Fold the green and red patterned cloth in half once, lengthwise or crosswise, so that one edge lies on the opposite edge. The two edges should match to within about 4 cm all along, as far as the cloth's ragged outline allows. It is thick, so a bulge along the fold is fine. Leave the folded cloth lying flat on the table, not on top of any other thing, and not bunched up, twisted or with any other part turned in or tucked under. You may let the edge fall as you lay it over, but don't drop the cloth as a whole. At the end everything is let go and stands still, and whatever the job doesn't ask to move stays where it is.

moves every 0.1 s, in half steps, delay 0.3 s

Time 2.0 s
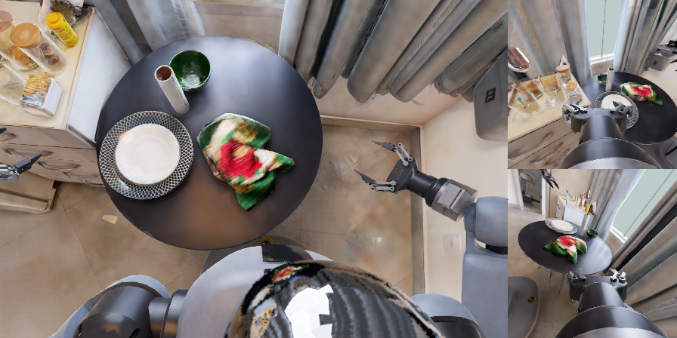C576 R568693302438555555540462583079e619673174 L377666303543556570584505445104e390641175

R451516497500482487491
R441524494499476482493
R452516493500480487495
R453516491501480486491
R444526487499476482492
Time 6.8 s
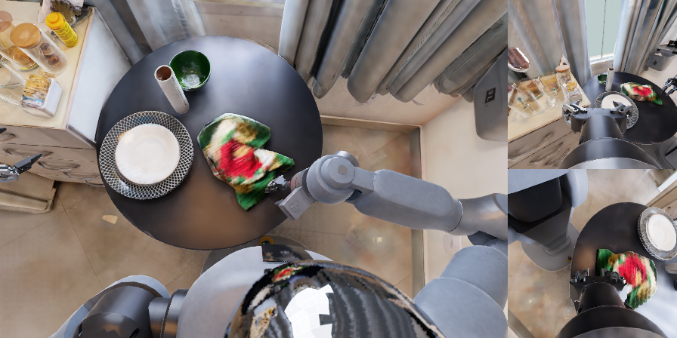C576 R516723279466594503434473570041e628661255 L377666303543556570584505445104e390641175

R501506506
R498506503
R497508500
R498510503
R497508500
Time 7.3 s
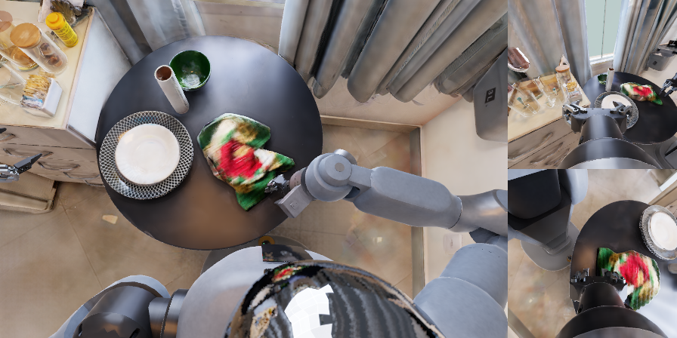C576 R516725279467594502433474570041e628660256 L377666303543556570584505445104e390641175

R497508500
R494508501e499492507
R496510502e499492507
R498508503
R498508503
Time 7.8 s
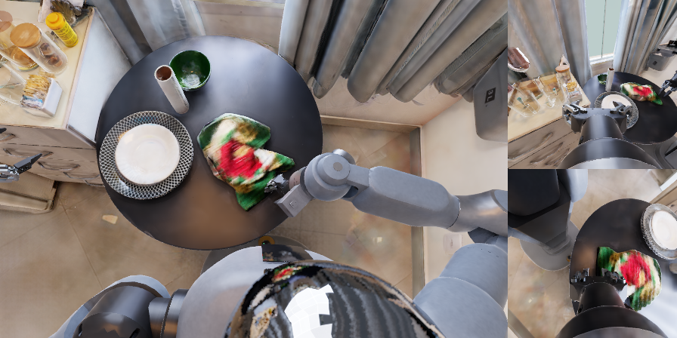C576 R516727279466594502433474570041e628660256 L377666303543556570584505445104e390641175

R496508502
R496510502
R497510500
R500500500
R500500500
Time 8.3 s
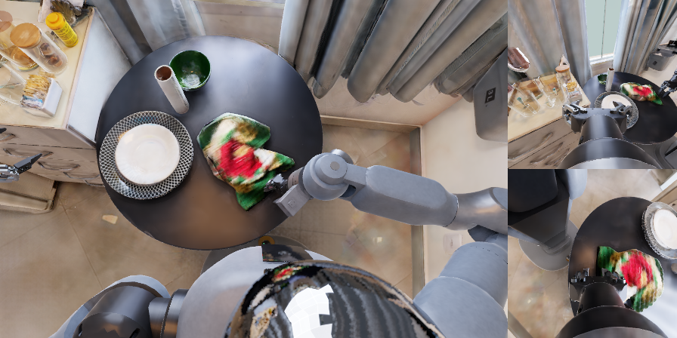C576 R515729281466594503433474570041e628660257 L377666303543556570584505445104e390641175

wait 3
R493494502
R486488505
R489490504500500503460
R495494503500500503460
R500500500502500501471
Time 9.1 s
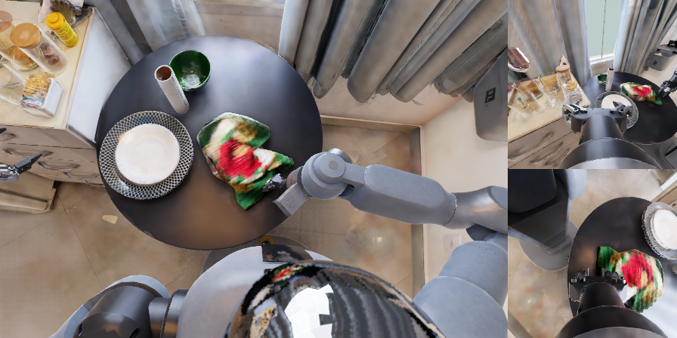C576 R514728281467594502433475570041e627660258 L377666303543556570584505445104e390641175

R498500499500498500490
R500498497500498500492
R498498499500500500492
R499498502502500501492
R498482503
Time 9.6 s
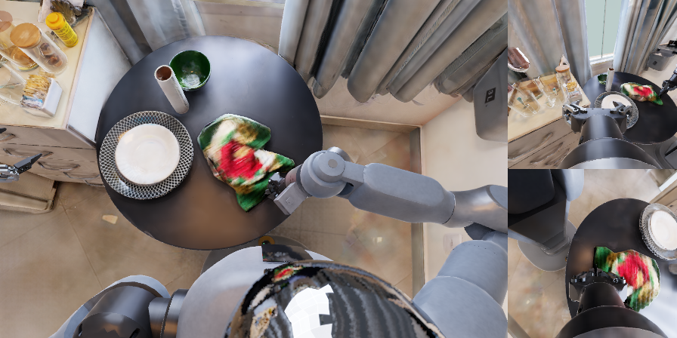C576 R514728281466594502433474570009e627660259 L377666303543556570584505445104e390641175

R496464505499500504492
R489434517497502508492
R488416529497504508492
R477412543501508508492
R471416546501508508492
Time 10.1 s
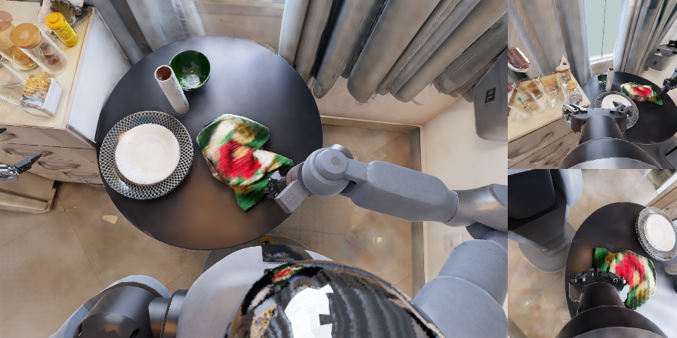C576 R512719283463593500435474571009e626658261 L377666303543556570584505445104e390641175

R467424553498508509492e480468545
R465430564499510507492e479462550
R462440572502510507492
R457446571501510506492
R460464568499510504492
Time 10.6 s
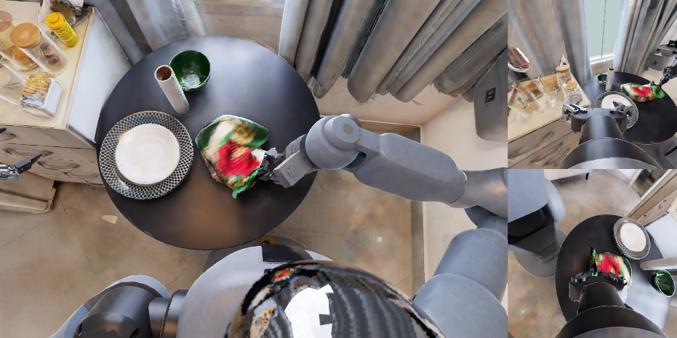C576 R505700293457590502441470575009e622653269 L377666303543556570584505445104e390641175

R462476562502508504492e469470539
R468486551500508503492e477468533
R484492533
R487500526
R483504525502504501492
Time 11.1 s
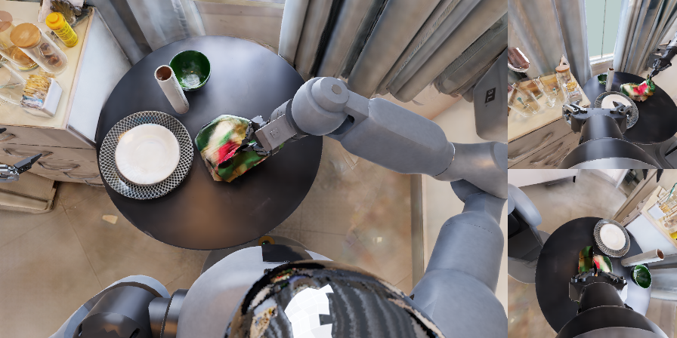C576 R494691309453588506448467579009e614647279 L377666303543556570584505445104e390641175

R482504526e489482514
R487504520e492478514
R492502519
R492502514500502500492
R493502512
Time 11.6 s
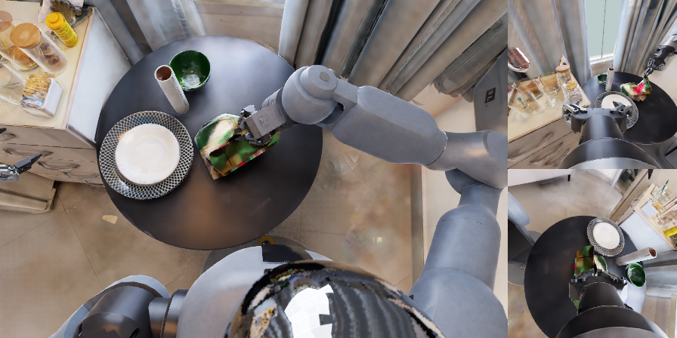C576 R491692314453588507450466580009e611645283 L377666303543556570584505445104e390641175

R493502512
R493502512500502500492
R493502512e498484506
R494502511e499482507
R499500507
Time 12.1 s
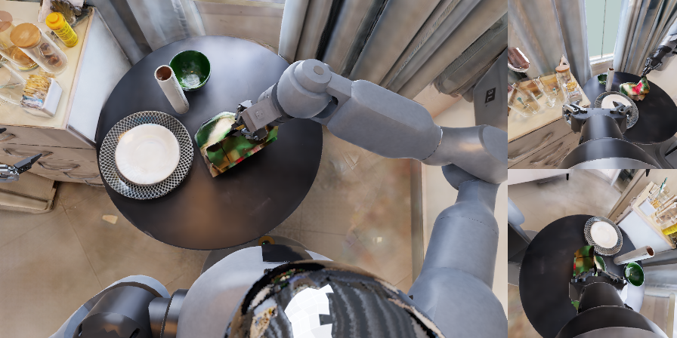C576 R489692316452588508451466580009e609643284 L377666303543556570584505445104e390641175

hold
hold
hold
R486512522502504501508
R471522541502506501500
R467538545502506501500
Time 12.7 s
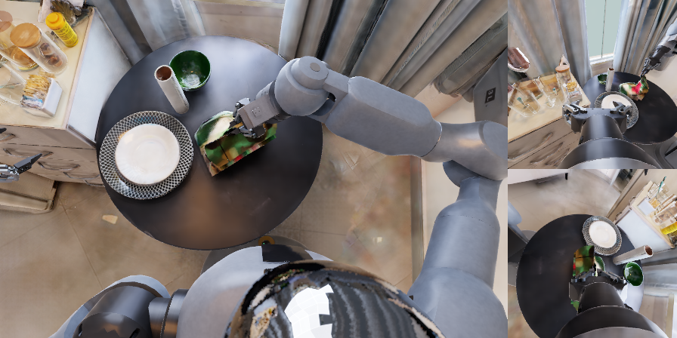C576 R488692318452587508451466580009e607643286 L377666303543556570584505445104e390641175

R470548545502506501500
R472550542500506500500
R473550537501504498500
R477548533503504500500
R482546526
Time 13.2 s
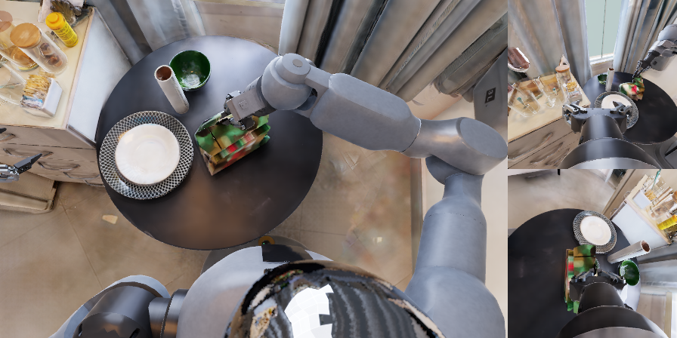C576 R480700328452587512455464582010e601645288 L377666303543556570584505445104e390641175

R487538520
R492524514
R493520509
R493520509
R494520508
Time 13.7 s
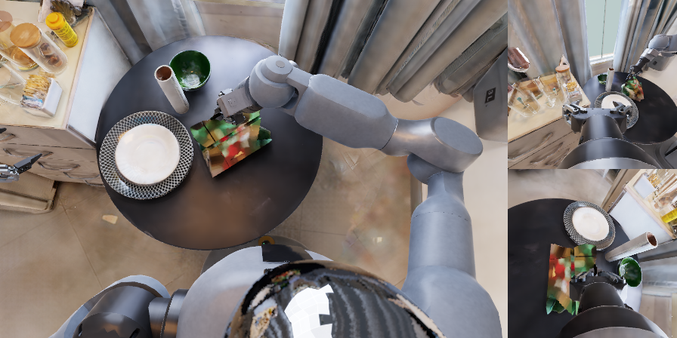C576 R475710335452587514457462582010e594649289 L377666303543556570584505445104e390641175

R495516509
R495512506
R496512505502502501500
R498512503e497512495
R497514500
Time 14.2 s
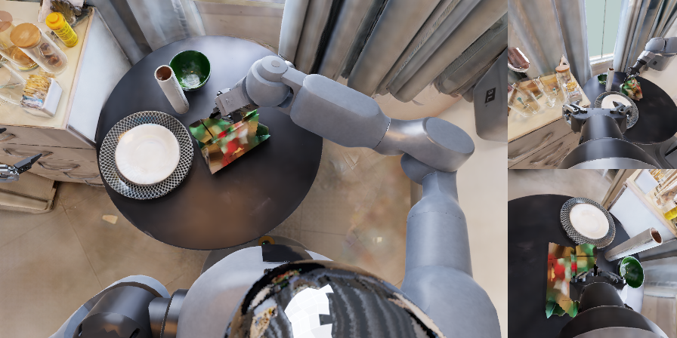C576 R474713337452586515457462582010e592651289 L377666303543556570584505445104e390641175

R496510502
R496506502
hold
hold
hold
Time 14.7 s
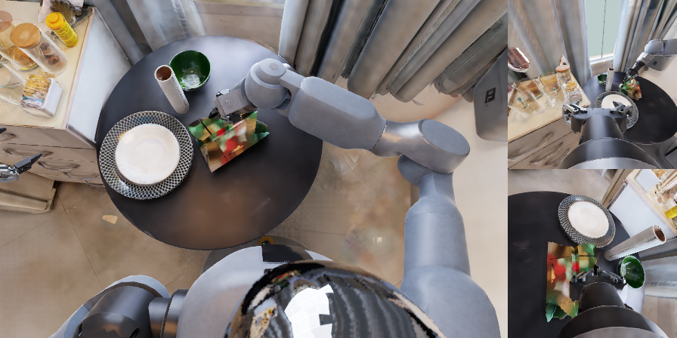C576 R473715338452586515457462582010e591652289 L377666303543556570584505445104e390641175

R500502500500500500526
R500502500500500500526
R500500500500500500519
R500500500500498500506
hold
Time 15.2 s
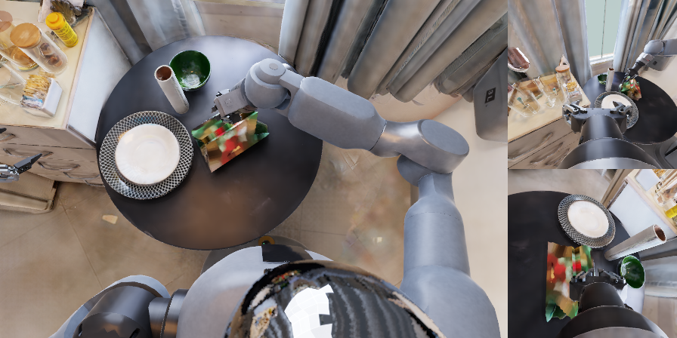C576 R473715338452586515458462582031e591652289 L377666303543556570584505445104e390641175

hold
hold
R505472497
R509444495
R526414490
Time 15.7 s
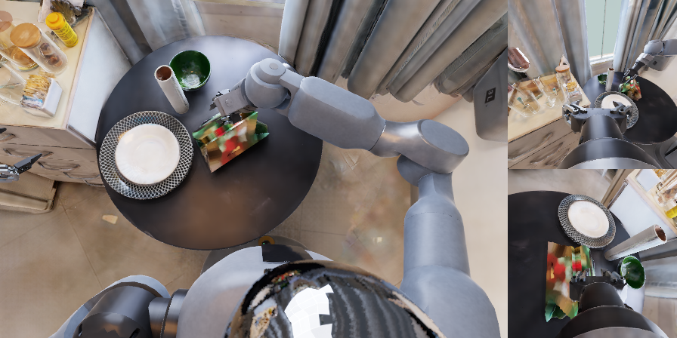C576 R473715338452586515457462582034e592651289 L377666303543556570584505445104e390641175

R545404482
R550416478
R546430477
R525464484e526496490
R505484497e507506495
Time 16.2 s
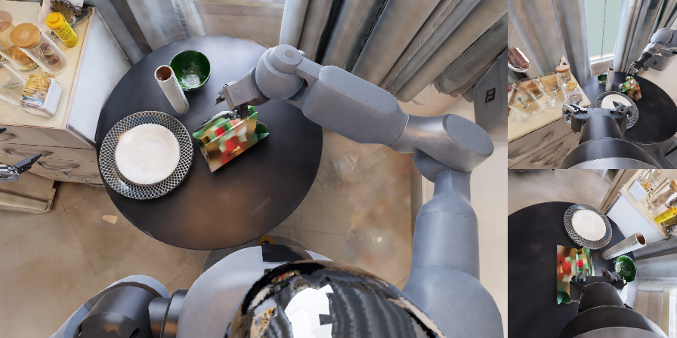C576 R483696334452586515457462582034e599645289 L377666303543556570584505445104e390641175

R498500493
R498500496
hold
hold
hold
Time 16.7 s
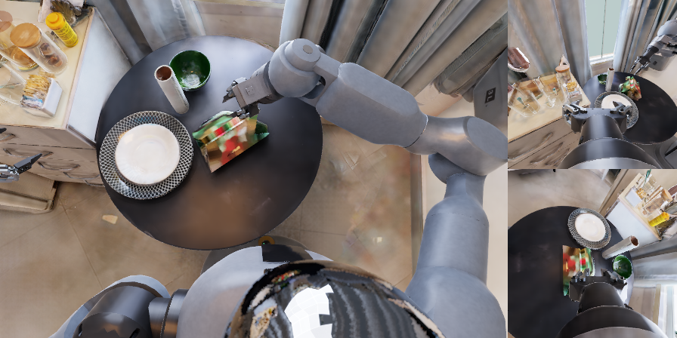C576 R485693333452586515457462582034e603644288 L377666303543556570584505445104e390641175

hold
hold
hold
hold
hold
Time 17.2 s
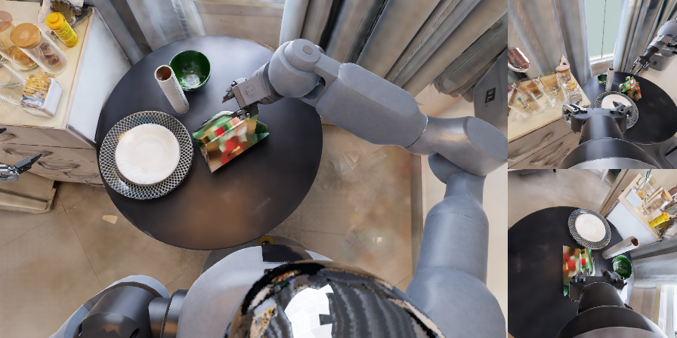C576 R485693333452586515457462582034e603644287 L377666303543556570584505445104e390641175

hold
hold
hold
hold
hold
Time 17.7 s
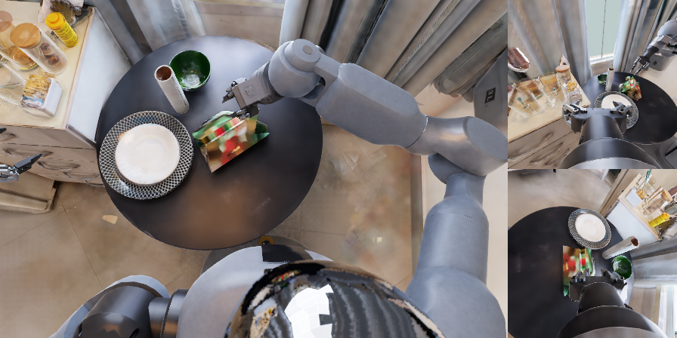C576 R485693333452586515457462582034e603644287 L377666303543556570584505445104e390641175

done
